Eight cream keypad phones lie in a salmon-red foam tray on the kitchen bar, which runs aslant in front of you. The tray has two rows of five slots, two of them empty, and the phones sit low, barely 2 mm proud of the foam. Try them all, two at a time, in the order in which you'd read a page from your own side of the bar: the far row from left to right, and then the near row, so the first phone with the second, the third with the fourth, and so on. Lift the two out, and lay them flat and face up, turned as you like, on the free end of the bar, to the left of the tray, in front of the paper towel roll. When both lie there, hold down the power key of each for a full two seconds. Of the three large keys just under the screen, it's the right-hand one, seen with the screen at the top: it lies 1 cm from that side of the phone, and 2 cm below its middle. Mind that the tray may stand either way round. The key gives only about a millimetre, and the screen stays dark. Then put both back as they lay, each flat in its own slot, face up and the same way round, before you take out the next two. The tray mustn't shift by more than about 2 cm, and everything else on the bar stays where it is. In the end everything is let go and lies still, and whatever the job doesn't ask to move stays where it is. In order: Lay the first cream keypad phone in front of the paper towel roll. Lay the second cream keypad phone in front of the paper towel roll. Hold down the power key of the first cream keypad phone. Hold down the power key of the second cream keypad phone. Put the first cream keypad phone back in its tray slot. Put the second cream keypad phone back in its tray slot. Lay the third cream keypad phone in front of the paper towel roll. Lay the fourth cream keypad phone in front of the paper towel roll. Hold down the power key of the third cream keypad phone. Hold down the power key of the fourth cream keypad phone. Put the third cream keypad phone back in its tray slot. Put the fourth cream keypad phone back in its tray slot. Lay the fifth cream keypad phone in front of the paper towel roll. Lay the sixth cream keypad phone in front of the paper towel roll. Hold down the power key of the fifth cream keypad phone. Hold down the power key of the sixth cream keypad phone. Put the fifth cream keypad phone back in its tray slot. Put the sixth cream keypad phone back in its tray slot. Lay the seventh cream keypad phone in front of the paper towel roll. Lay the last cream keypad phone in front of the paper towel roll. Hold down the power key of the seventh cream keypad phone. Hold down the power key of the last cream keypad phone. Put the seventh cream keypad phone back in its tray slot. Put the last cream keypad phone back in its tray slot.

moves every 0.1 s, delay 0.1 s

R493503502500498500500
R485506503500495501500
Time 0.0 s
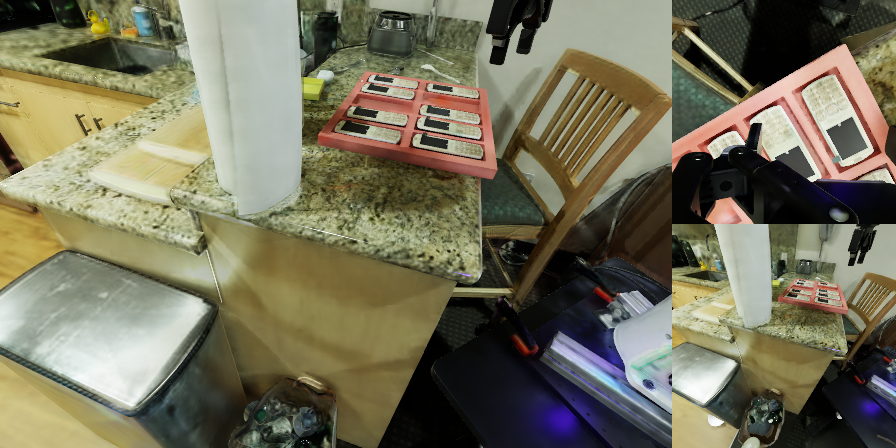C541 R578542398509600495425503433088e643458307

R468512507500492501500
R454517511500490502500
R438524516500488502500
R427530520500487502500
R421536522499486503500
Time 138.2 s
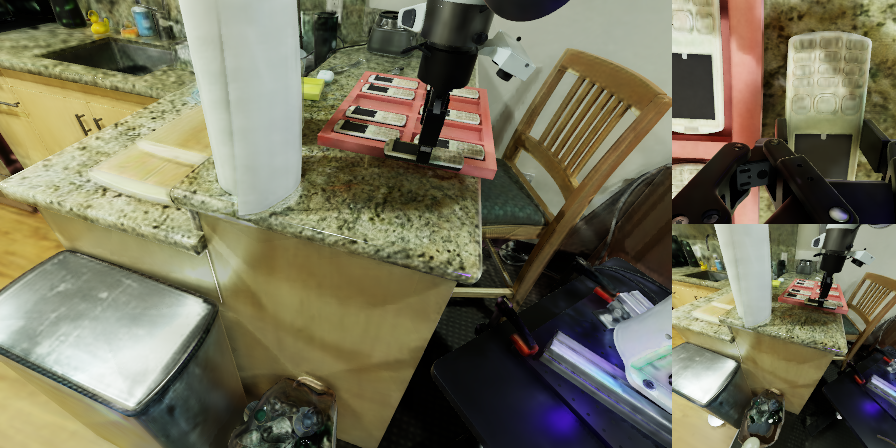C541 R547572378498600500473500404055e634458313

R547492578
R543495577500500497490
R537499570500500496490
R532502564499499496490
R523508550499499496490
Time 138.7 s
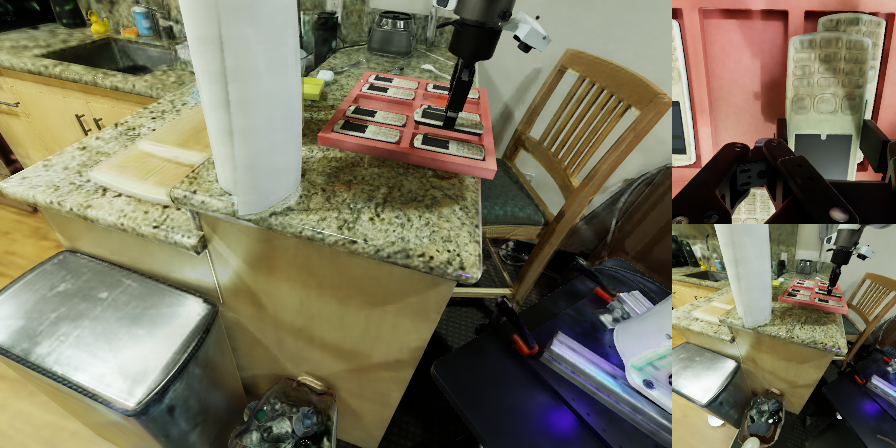C541 R564571406497600501471500404055e634458320

R516512538499499497490
R508513523500499497490
R503512515
R500507510
R500503508
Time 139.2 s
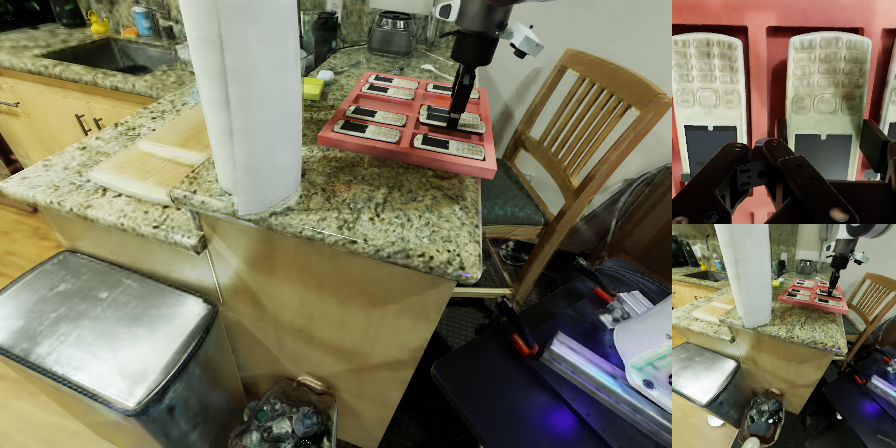C541 R569577416499600499471498404055e630460328

R501499507
R501497507
R501495507
R501495507
R501495507
R501495507
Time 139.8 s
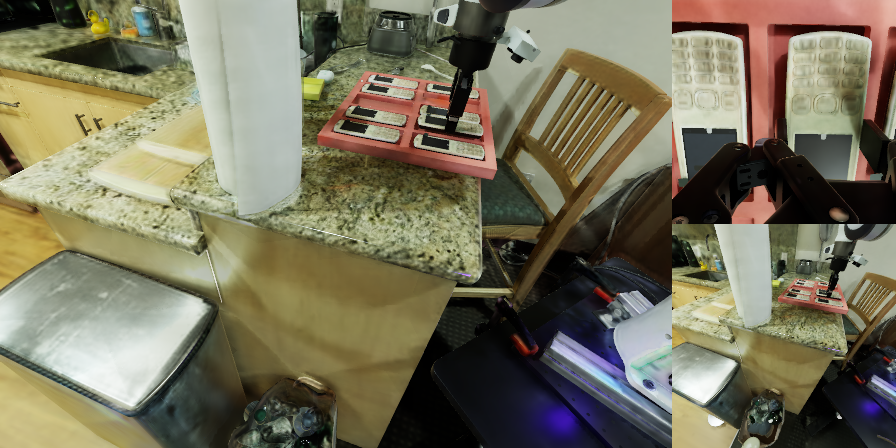C541 R569578416499600499471499404055e630460329

R501496506
R500497504
hold
hold
hold
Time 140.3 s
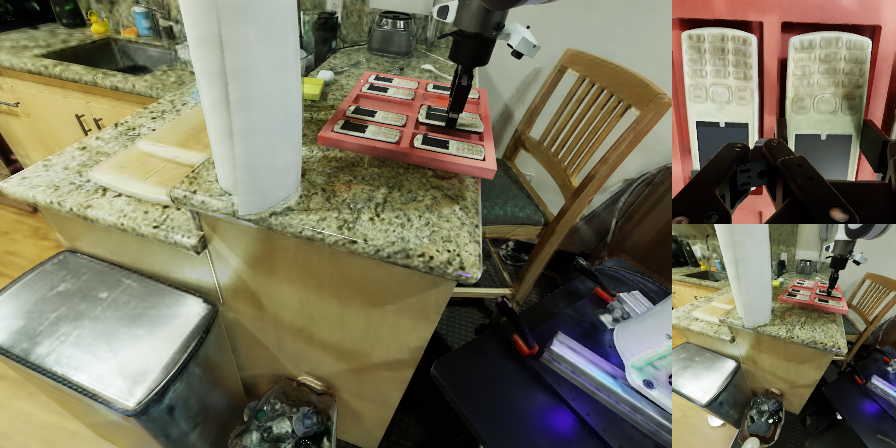C541 R569577418500600501472501404055e630460329

hold
hold
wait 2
R501499498
hold
hold
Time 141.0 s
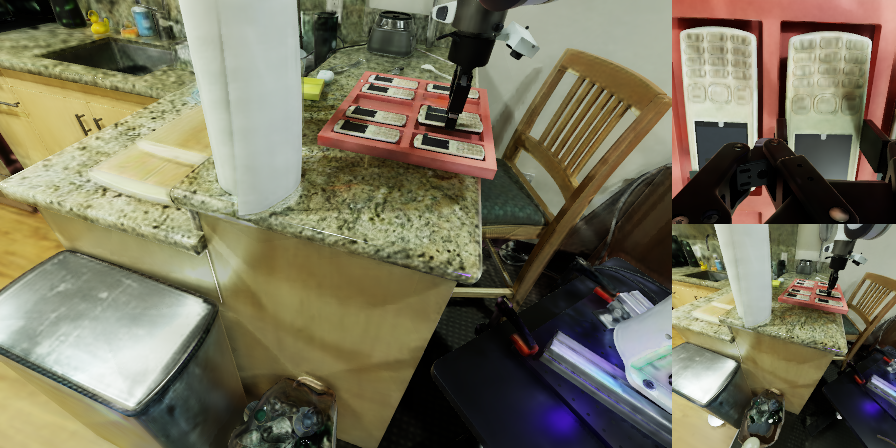C541 R569577418500600500472500404055e629460329

hold
hold
R501503499500501500490
R501507499500502500490
R501510499
R501513499
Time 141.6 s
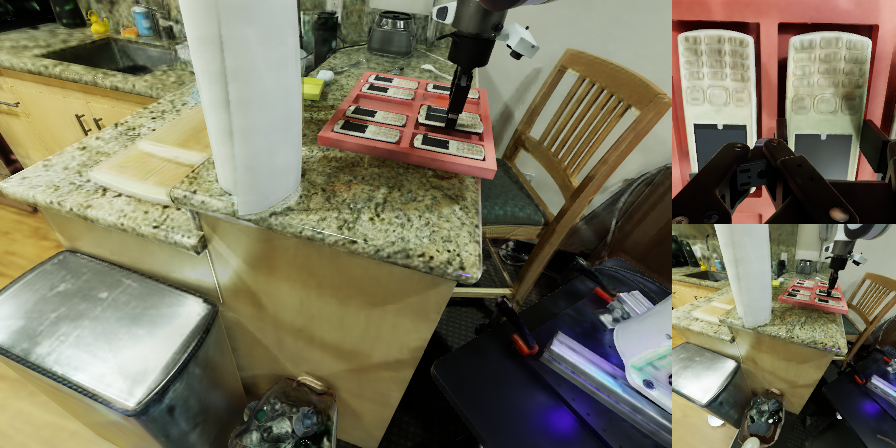C541 R569578418500600500471500404055e629460329

R501513499
R500512500
R499509501
R499507501
R499505501
